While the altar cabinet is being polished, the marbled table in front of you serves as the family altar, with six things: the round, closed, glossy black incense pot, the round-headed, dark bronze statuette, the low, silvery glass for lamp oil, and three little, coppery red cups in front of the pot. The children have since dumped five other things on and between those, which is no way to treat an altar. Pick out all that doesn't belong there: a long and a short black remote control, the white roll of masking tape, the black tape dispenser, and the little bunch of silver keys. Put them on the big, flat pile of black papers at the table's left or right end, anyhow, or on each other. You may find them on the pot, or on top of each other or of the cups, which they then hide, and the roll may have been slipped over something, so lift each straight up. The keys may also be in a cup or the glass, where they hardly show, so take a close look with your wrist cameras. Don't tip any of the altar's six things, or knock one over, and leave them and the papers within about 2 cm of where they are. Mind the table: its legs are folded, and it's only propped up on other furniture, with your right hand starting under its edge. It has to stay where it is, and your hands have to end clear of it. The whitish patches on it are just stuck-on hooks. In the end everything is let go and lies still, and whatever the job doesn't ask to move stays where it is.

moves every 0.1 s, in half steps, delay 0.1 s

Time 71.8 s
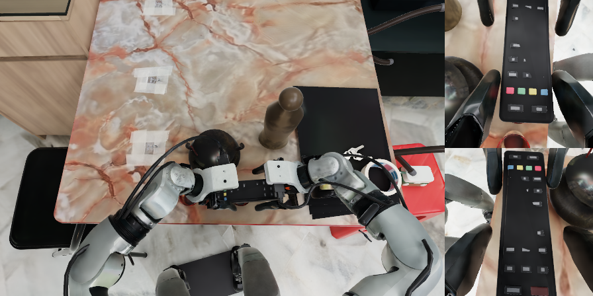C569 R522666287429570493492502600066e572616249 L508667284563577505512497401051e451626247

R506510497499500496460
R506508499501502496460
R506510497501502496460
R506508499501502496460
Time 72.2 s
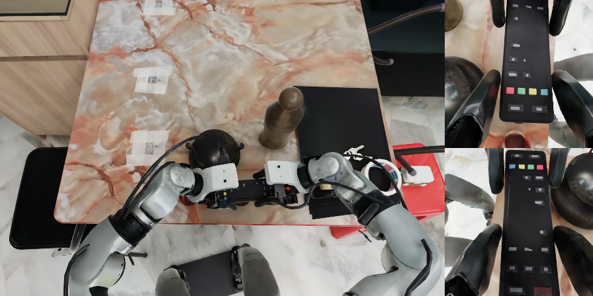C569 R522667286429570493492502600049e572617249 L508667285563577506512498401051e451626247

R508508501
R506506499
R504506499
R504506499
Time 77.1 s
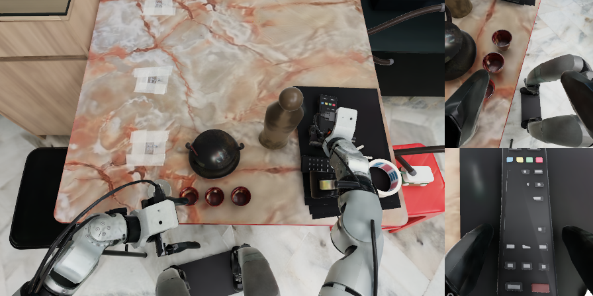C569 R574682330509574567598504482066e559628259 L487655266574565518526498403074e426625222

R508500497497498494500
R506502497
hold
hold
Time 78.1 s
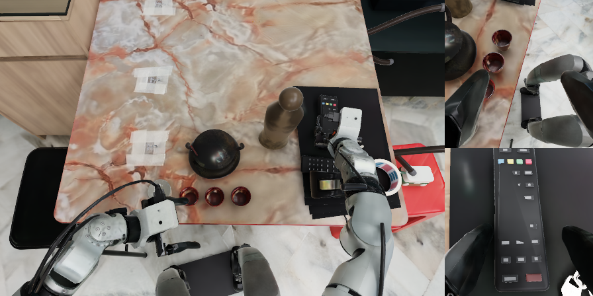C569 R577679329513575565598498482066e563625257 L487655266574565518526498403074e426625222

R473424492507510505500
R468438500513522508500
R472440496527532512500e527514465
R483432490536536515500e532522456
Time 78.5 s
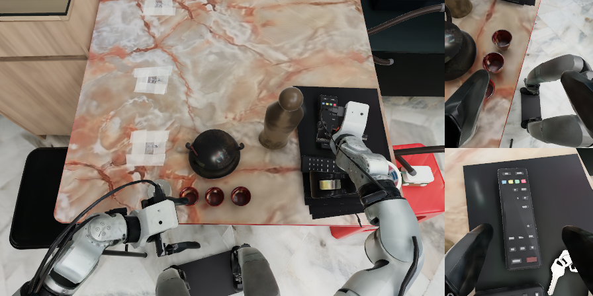C569 R576669326519573566596498474066e570620251 L487655266574565518526498403074e426625222

R502410474545524510500
R515392466550510505500
R528404459539500497500
R525418467531494496500
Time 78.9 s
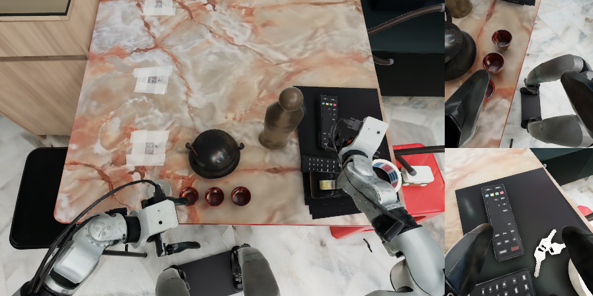C569 R582660317531560574592503460066e578618240 L487655266574565518526498403074e426625222

R517430482523492495500e514458457
R507434495521490495500
R494436511519488496500
R490446515515488494500
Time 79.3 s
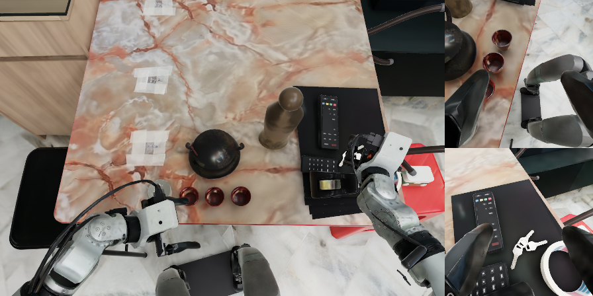C569 R588654309531554578593500463066e581610232 L487655266574565518526498403074e426625222

R488460515512492500500e506512489
R492472511510496499500e505518491
R497482508506498499500
R501486504
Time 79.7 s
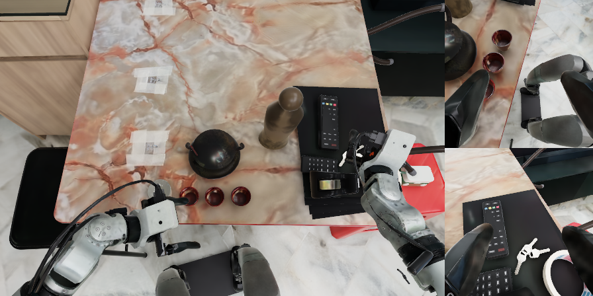C569 R586650311528550582594502467066e581610230 L487655266574565518526498403074e426625222

R501488504
R501486504
R502492502
R502494502
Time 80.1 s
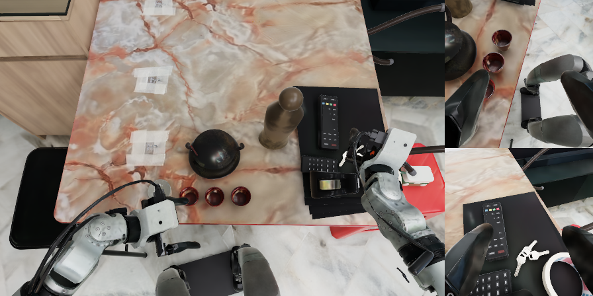C569 R586649311528549583594501467066e581610230 L487655266574565518526498403074e426625222

hold
hold
hold
hold
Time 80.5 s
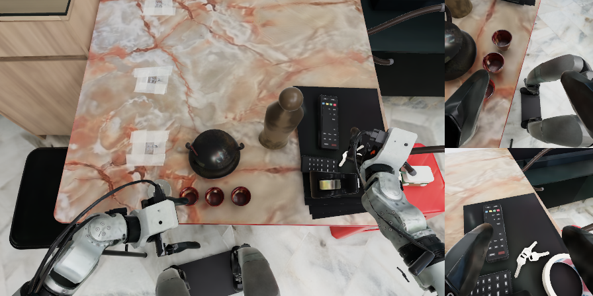C569 R586648311528549583594501467066e581610230 L487655266574565518526498403074e426625222

hold
hold
hold
hold
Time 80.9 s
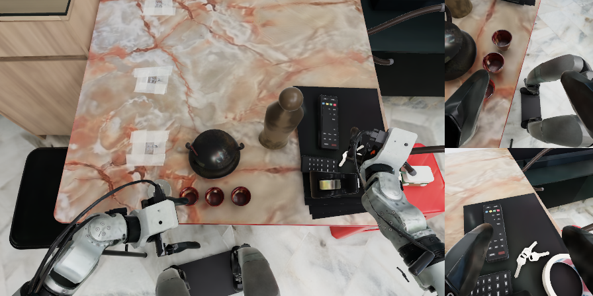C569 R586648311528549583594501467066e581610230 L487655266574565518526498403074e426625222

hold
hold
hold
hold
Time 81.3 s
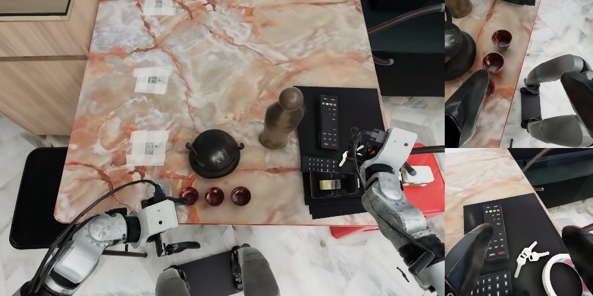C569 R586648311528549583594501467066e581610230 L487655266574565518526498403074e426625222

done
